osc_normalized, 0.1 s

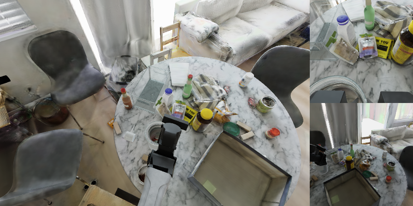R 376 35 132, 77 9 -63, 4 -100 -9, 12. Camera 151 4 771, 49 20 -85, 38 -93 -1

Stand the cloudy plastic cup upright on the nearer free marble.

[0.000, 0.001, -0.014, 0.000, -0.004, 0.000, 1.00]
